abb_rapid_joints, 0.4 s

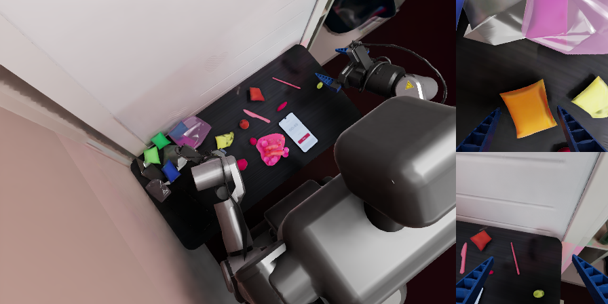R joints 19 -7 -26 -121 123 -57 42, 341 -313 191, 79 22 -57, 26 -97 -2, 101. L joints -5 8 -16 -99 -176 -80 -133, 314 164 29, 24 -1 -97, 42 -90 11, 70. Camera 155 207 1243, 13 -10 -99, -58 -81 0
T_ROB_R: MoveAbsJ [19.4,-7.3,-26.4,-121.4,122.8,-57.1,42.3], vmax, fine, tool0;
T_ROB_R: g_MoveTo 101.0;
T_ROB_L: MoveAbsJ [-4.5,7.9,-16.0,-99.3,-176.1,-80.1,-132.8], vmax, fine, tool0;
T_ROB_L: g_MoveTo 69.8;

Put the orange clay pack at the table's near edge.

T_ROB_L: MoveAbsJ [-6.7,12.0,-20.5,-96.2,-173.0,-77.4,-138.0], vmax, fine, tool0;
T_ROB_L: g_MoveTo 70.3;
